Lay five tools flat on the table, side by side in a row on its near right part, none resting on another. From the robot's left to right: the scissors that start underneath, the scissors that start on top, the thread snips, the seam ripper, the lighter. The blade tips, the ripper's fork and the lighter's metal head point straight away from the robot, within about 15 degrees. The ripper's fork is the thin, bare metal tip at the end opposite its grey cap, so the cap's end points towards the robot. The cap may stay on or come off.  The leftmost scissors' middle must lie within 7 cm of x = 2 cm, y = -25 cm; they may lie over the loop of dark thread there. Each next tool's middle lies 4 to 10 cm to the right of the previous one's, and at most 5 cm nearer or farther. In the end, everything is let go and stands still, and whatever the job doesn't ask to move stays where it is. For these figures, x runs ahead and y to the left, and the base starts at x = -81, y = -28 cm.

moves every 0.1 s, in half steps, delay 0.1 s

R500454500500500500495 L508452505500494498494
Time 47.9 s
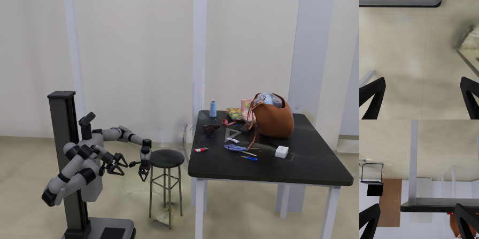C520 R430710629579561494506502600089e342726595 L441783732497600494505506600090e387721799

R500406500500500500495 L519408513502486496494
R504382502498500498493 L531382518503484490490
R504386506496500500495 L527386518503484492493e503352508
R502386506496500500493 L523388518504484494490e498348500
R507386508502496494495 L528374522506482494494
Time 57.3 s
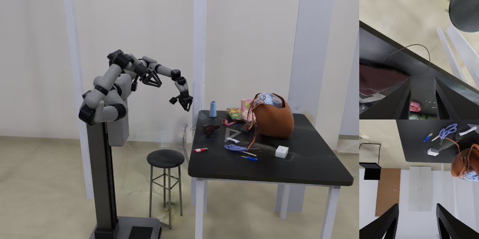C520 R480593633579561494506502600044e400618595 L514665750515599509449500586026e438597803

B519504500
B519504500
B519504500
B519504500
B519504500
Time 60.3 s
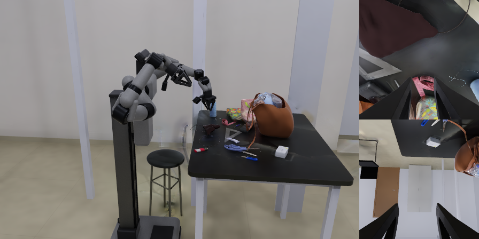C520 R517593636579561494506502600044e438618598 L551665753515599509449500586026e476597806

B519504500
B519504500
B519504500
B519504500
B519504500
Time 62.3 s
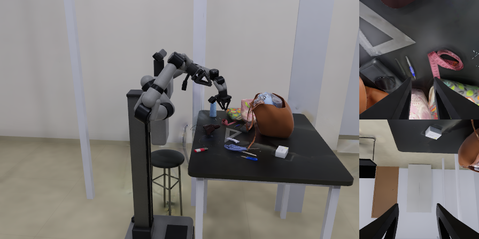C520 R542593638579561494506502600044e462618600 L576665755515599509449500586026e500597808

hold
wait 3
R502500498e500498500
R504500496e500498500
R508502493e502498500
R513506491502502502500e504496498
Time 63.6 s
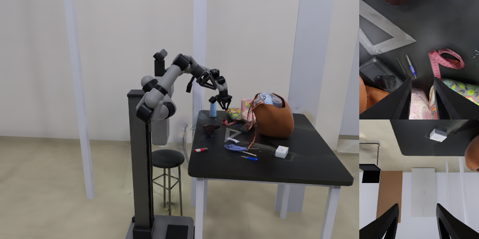C520 R548596633576565492510500599044e465617599 L577665755515599509449500586026e501597808

R528512478506506506500e512496495
R530514478506506506500e512496495
R532516475506506506500e512496495
R534518477506506506500e514494495
R536522477506506506500e514496495
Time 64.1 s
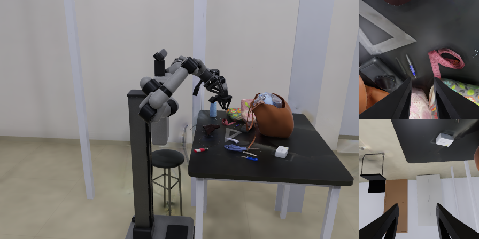C520 R557602627571570491517496599044e468616598 L577665755515599509449500586026e501597808

R536524477509504507500e516494495
R534524477509504507500e516494495
R535524481509504507500e518494495
R535528483509504507500e518494495
R533528489507502508500e518494495
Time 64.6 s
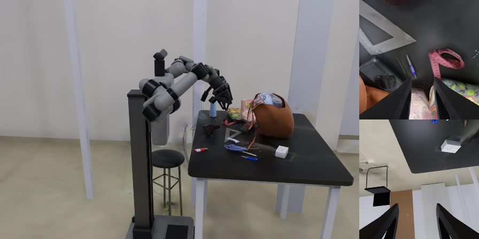C520 R566611620563577492522491597044e472615597 L577665755515599509449500586026e501597808

R533530491507502508500e520492494
R532532498507500508500e520492496
R530532502509500507500e520492496
R529534508507498508500e520490496
R525534514507496508500e520490498
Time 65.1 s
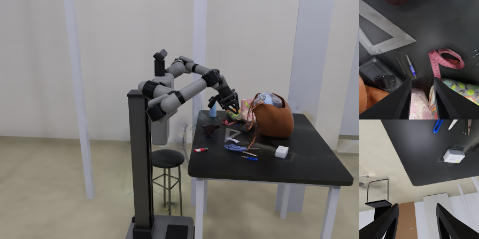C520 R574623618555584496525488596044e477614596 L577665755515599509449500586026e501597808

R522536520507496510500e520490498
R522538524507494510500e522488500
R518536531505492508500e522486500
R515532537505492508500e520486502
R509536541503490508500e520486502
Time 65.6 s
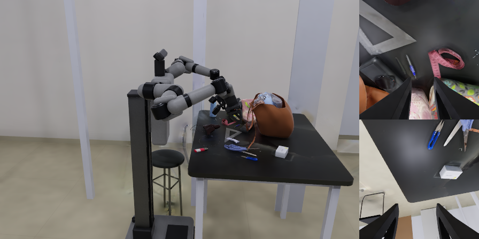C520 R579638624544590503522486597044e483611595 L577665755515599509449500586026e501597808

R506536546503488508500e520486504
R502534550503486508500e520484504
R498534554503486508500e521482506
R492530557501486508500e519482507
R486530557501484508500e519482507
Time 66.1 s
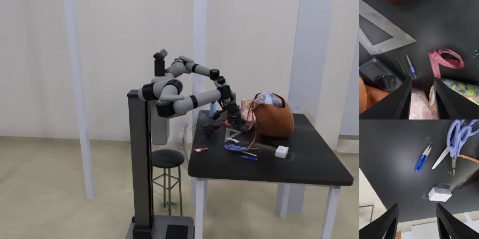C520 R578650635534594507514487598044e487609596 L577665755515599509449500586026e501597808

R484530557500482506500e517480509
R478532556498482506500e515480509
R472528556497482508500e515480509
R468528555497482508500e515478511
R468526553498482506500e511478509
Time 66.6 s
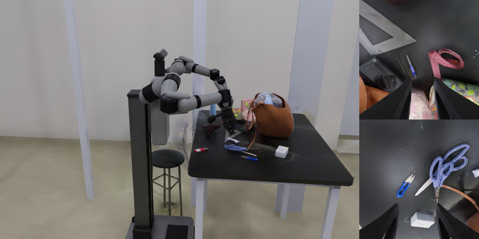C520 R570663649522597510499490600044e491604599 L577665755515599509449500586026e501597808

R463524547496482506500e509478509
R459524543496482506500e507478510
R457524541496482504500e505478510
R455524536496482504500e505478510
R452524532496482506500e505480510
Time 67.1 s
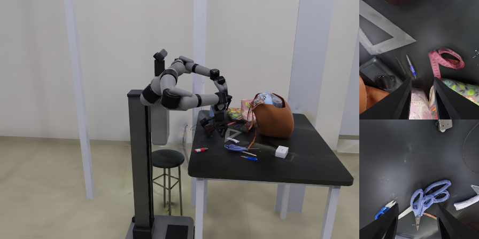C520 R559671658514599508485494599044e492600601 L577665755515599509449500586026e501597808

R454522528494484506500e505480510
R454520524494484504500e505480510
R456516521496484504500e501482508
R457516517496486506500e501482508
R459516513496488504500e501482508
